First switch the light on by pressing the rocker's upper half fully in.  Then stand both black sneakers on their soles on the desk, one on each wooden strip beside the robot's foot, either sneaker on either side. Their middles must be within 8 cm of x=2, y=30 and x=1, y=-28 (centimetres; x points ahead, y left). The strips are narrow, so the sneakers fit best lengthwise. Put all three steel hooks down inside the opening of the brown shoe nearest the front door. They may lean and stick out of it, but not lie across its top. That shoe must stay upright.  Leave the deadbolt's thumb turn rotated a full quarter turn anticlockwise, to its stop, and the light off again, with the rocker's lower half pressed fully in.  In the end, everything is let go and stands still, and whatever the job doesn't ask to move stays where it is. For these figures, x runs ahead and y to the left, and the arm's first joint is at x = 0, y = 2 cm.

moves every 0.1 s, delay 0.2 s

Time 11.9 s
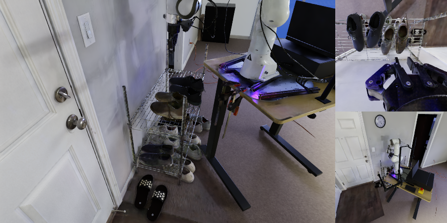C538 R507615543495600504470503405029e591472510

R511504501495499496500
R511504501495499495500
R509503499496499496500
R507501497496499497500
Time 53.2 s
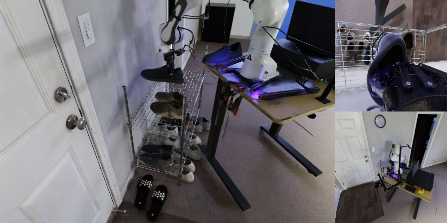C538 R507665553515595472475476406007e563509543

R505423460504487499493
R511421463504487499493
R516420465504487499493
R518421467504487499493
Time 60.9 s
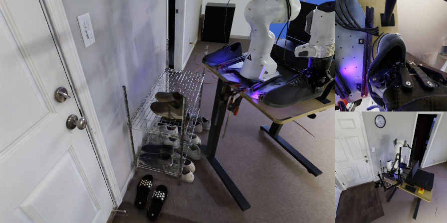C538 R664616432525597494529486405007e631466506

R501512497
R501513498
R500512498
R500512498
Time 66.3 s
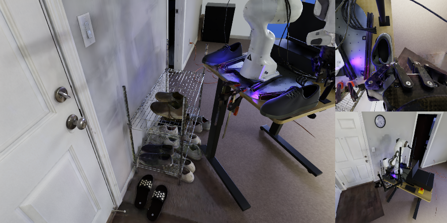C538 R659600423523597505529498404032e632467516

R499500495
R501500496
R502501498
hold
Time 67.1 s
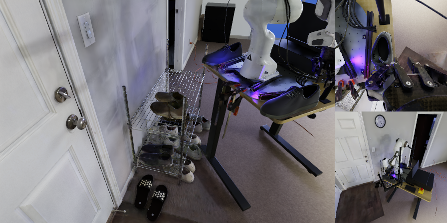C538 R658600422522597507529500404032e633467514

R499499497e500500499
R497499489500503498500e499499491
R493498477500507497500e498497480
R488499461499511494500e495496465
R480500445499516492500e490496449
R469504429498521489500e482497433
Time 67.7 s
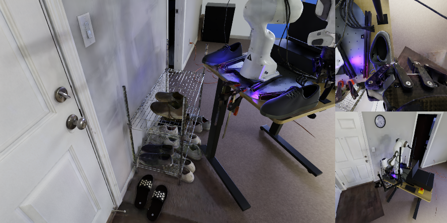C538 R657599419523597505526499403032e633467511

R454509415498526487500e472501420
R435516406497530486500e461506410
R413526401497534486500e449514405
R433525428498525489500e459514427
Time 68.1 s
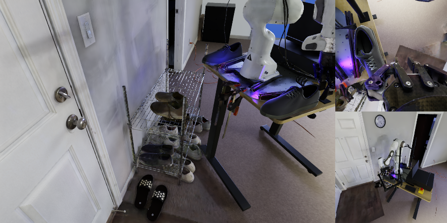C538 R646598400530595498506496400032e629466498

R414534431497527490500e451522428
R390542434496531492500e439531432
R414533449496524494500e450526450
R386545455496529494500e436536451
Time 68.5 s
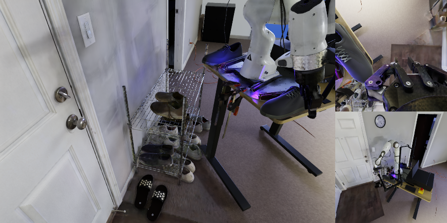C538 R620604379537592486475495403032e617470477

R360559467496535495500e424548454
R390549476496528496500e441540466
R364565495497532497500e428552471
R408549497498522498500e451539480
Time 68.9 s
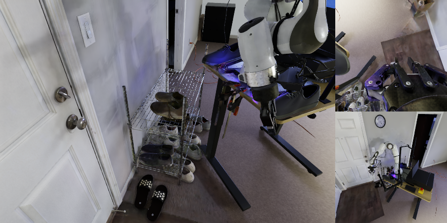C538 R584615368535589472446495416032e599479465

R379564515498528500500e439552486
R353581541500535501500e428565495
R383567537500528502500e443554497
R371584566501531501500e435567508
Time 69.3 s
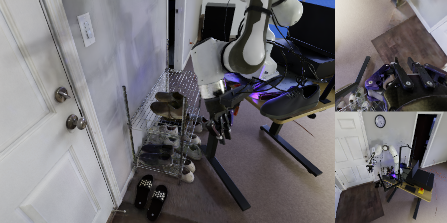C538 R548631371527589463424496435032e581491460

R416561545500521502500e457549505
R402575570502527503500e453561513
R394589600504531504500e450573524
R418572582504525504500e462559519
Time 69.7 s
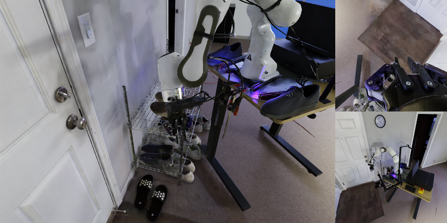C538 R512651390516589458408498460032e563508463

R420584606505526503500e460570530
R450559570504518503500e476550519
R448569592506521504500e477558525
R453577612508524505500e479565532
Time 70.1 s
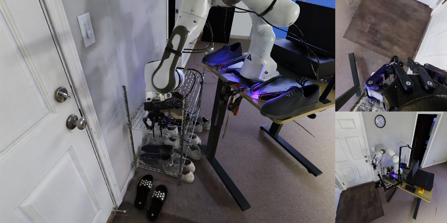C538 R486673420504591460401498487032e550524472

R465561589507518504500e485552524
R473567602507519503500e487558532
R481566604507519503500e491558533
R487565608508519504500e495558533
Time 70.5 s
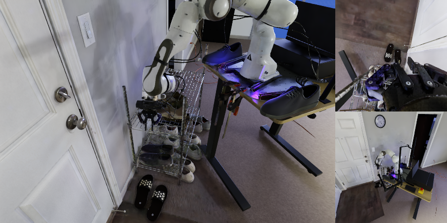C538 R474692450494594466400497508032e544540482

R495560600508516503500e499554531
R499549580507512503500e501545524
R499534552506508503500e503533513
R498519525505504504500e502520502
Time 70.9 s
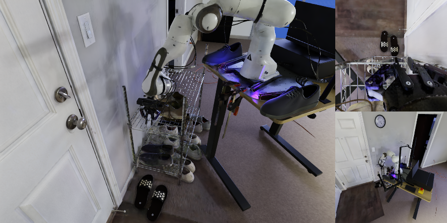C538 R471711485488596474404496529032e542554494

R497508508504501504500
R497503500504499503500
R499501499504499502500
R501502501504499502500
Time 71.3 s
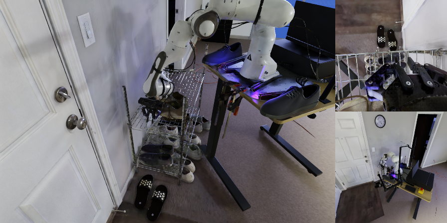C538 R470715491486596475406495533032e542560498

R503503502504499502500
R504503503503499501500
R504502503
R502501503
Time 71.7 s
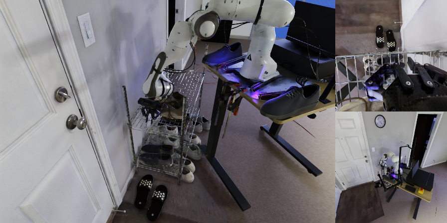C538 R470715490485596476406493533032e542561496

R501499503
R500498502
hold
hold
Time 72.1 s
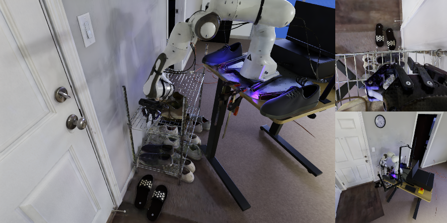C538 R470716491485596478405492532032e542561495

R500498499
R500498499
R500498499
R500498499
R500498499
R500498499
R501499499
R501499499
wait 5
R500501497
R499502495
R498503494
R496505493
R495506492
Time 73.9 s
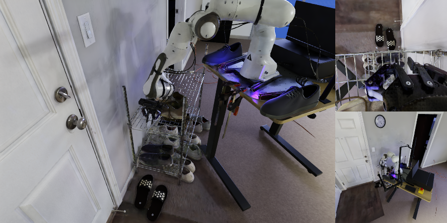C538 R470716491484596478405492532032e542561495

R493507492
R492508491
R491510491501499500500
R491511492
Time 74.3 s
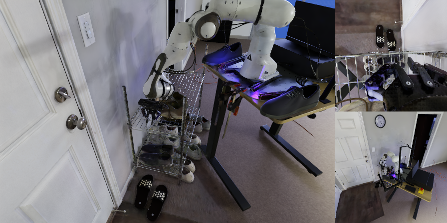C538 R470716489485596477405493532032e542561495

R491514493
R491515494
R492515495
R491516495
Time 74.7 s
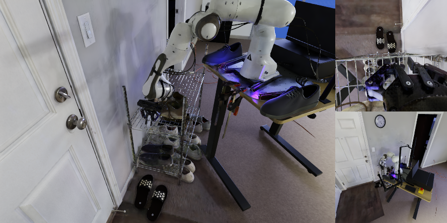C538 R469716486485596476405493532032e543562494

R491516494502499499500
R491515495502498499500
R491515495503498499500
R491515494503498499500
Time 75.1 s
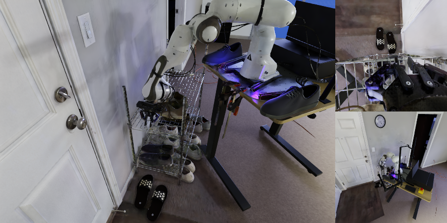C538 R468717484485596475405493532032e543564492

R491515494503499500500
R491516494503499500500
R492517494503498500500
R492516495503498500500
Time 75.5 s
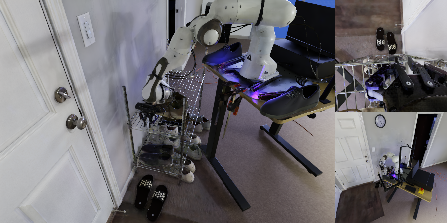C538 R466718482486596475405494532032e544567491

R493517495502498500500
R493517495
R493517495
R494518496503499500500
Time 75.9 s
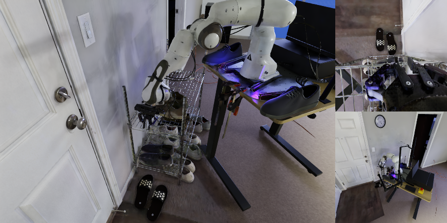C538 R465720481486596475405494531032e545570490

R494519496503499500500
R495518496503498500500
R496518498503498500500
R497518501503498500500
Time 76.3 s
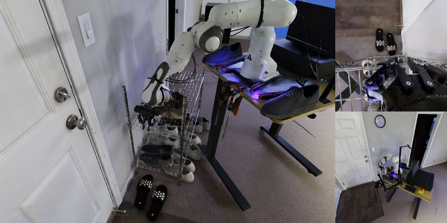C538 R464723480486596475405494532032e546573490

R497516502503498500500
R498515504503498500500
R498515504
R499514504e507519506
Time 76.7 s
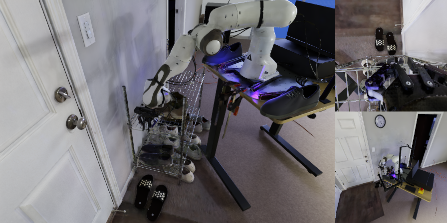C538 R464725481486596476405494531032e547576490

R499514505e507518508
R499513506
R498512507
R499513509
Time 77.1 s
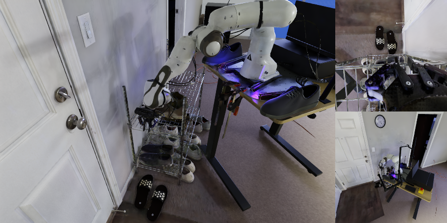C538 R465727482487596476405494530032e548578491

R500514512
R501515513
R501515513
R501514513
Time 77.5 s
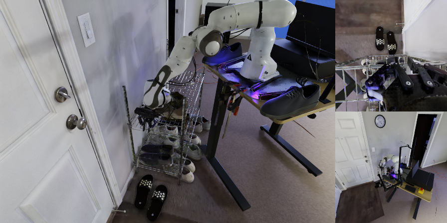C538 R465727482487596475405495530032e548578492

R501514513503501501469
R501514513503501501469
R501514513504501501471
R504514512503501500481
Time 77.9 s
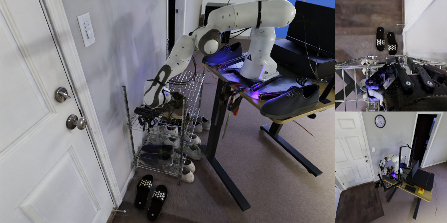C538 R464727482487596474405495529024e548579494

R506514512503501500492
R507513512503501500495
R507513512503500500495
R507513512503500500495
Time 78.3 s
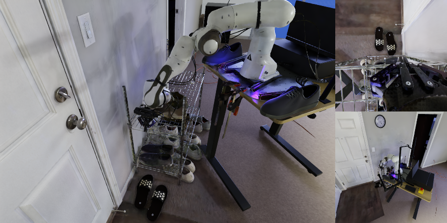C538 R463727482486596475405494530005e548580495

R507513512503500500495
R507513512503500500495
R507513512503500500495
R507513512504500500495
R507513512504500500495
R507513512504500500495
R507513512504500500495
R507513512504500500495
R507513512504500500495
R507513512504500500495
R507513512504500500495
R507513512504501500495
R507513512504501500495
R507513512504500500495
